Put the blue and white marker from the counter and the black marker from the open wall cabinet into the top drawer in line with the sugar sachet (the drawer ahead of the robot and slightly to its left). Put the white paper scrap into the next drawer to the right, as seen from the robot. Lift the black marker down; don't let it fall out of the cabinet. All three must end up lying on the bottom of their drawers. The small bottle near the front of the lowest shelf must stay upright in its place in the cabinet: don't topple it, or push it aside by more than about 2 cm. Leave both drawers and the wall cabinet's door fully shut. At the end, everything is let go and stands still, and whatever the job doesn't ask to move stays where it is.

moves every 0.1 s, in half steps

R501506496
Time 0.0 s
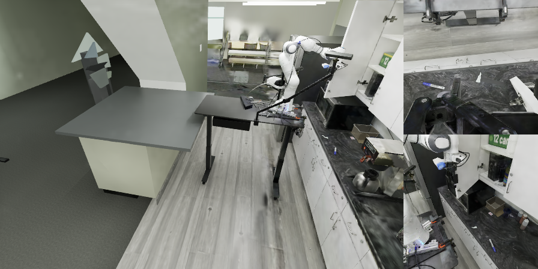C533 R829680774486599500532505595088e721593791

R501510493500504500500
R505526480501510501500
R509538470501514501500
R514556456503522503495
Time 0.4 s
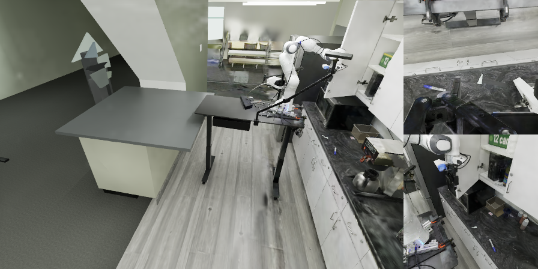C533 R829682773485599500534505594088e722593791

R518568448503526503495
R519574444504528504494
R519576444504530504500
R519574444504530504500
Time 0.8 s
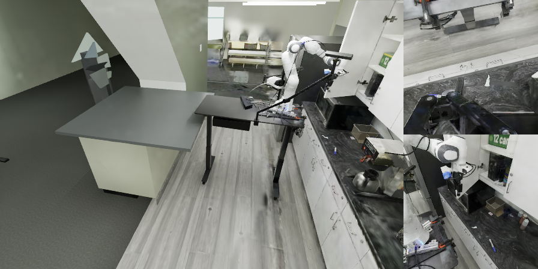C533 R831693764483598505546504589081e731591789

R520572445503530503500
R520574445503530503494
R522576444503532503494
R517556461503524503500
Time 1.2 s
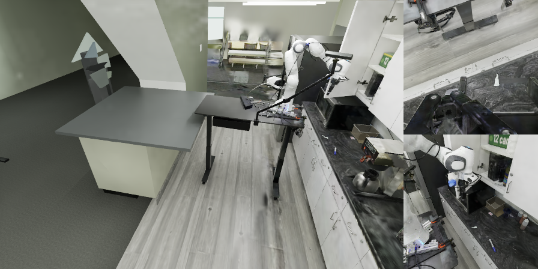C533 R833704756482598508558504582075e740590785

R517558458504524501500
R519560455504528501500
R522558455504528501500
R523566451504530501493
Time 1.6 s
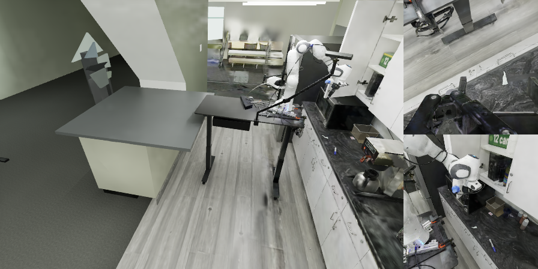C533 R833713750481598512566504575074e748590781

R528570447506532500493
R529574442507534501494
R525556455506526500500
R526558454504526501495
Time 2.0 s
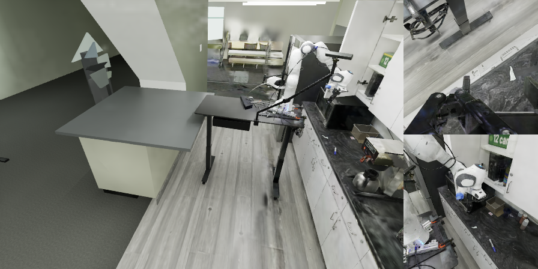C533 R835724743482597516575503566067e758591776

R529562451504528501500
R530568446506532500500
R526558454504526501500
R525562449504526501500
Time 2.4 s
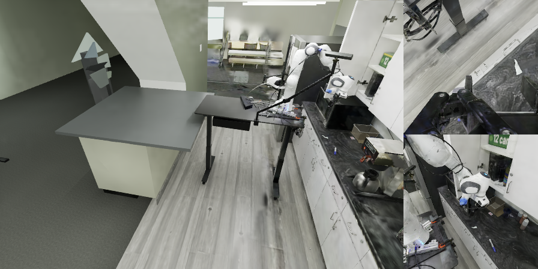C533 R836733736484597520582502557063e767594770

R528566447504528501500
R530572441506532500500
R526560451506528500500
R526564448506528500491
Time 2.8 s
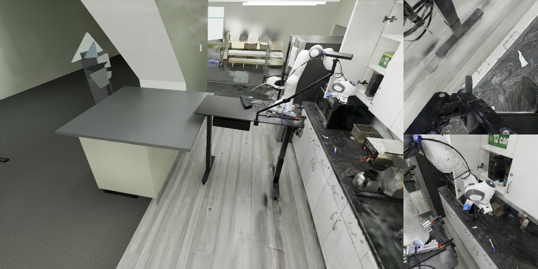C533 R838741730485596524588502547063e774598765

R528568447506528500491
R529574439504530498494
R526562448503524500500
R523564445503526500496
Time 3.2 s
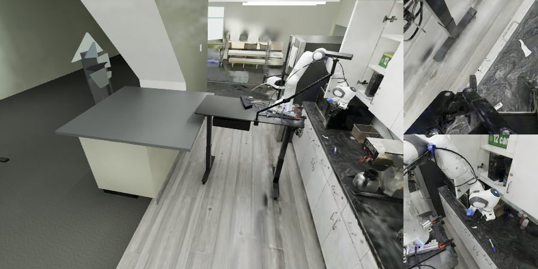C533 R840752723488595528594501535053e783604758

R527568444506528500500
R527574438506532500500
R525562447504526498500
R525566444503526500500
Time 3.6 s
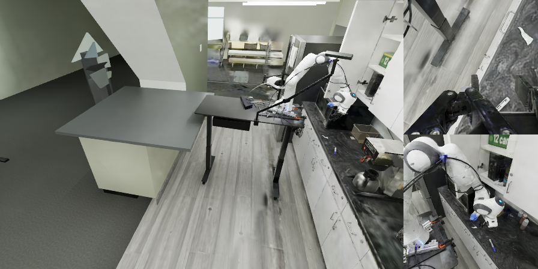C533 R841761716492594532597500523049e789611751

R526570442504528498500
R530576438504530498500
R526564445504526498500
R526568445504528498495
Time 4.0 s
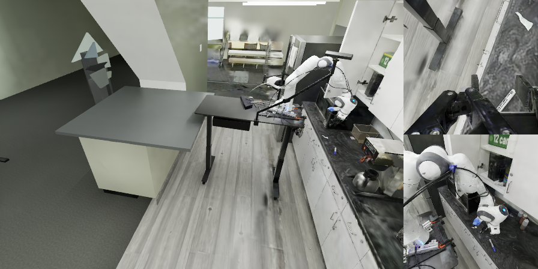C533 R843771709496594535599500512049e793620744

R529570442504530498495
R530576438506532497500
R529564448504526498500
R528568447506528497500
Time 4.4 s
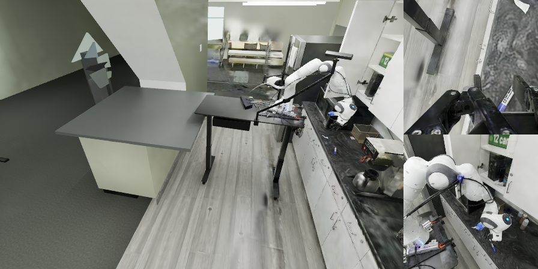C533 R844781702500593537600500500044e796629737

R532570445507530498500
R533576441508532497500
R529562451507526498500
R528566449508528497500
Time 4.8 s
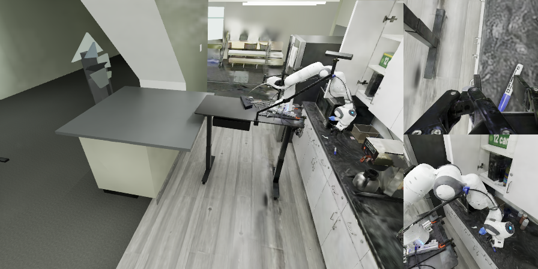C533 R845791694505592538599500488044e798639731

R531568449510530495500
R533572443511532497500
R528560452511526497500
R528564449511526497500
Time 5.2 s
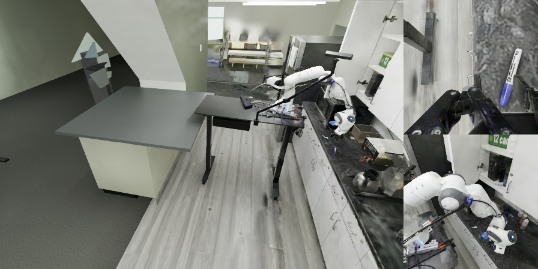C533 R846799688510591540597500477044e798648726

R532566448511530494500
R533570443511532494500
R529560451510526495500
R527556456510524495500
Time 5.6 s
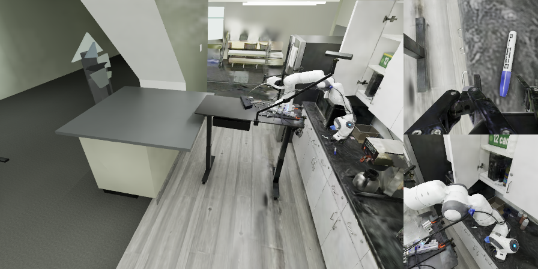C533 R848810681516590541593500464044e796661721

R528548461510522495500
R528540463510520495500
R527534468508518497500
R524528471508516497500
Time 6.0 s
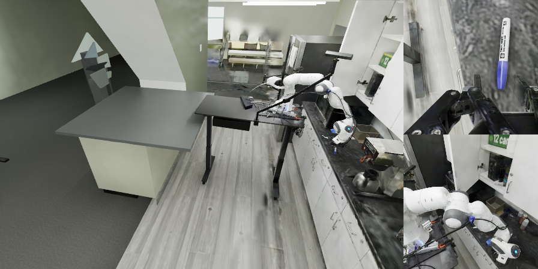C533 R849816677519589542591500458044e795670719

R522522476507514495500
R521514484506512497500
R519512485506512497500
R518510487506510497500
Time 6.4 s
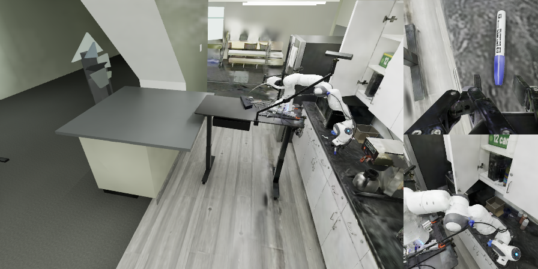C533 R850819674522588542589500454044e794675718

R518510484506510497500
R515512484506512497500
R515508487506510497500
R514504491506508497500
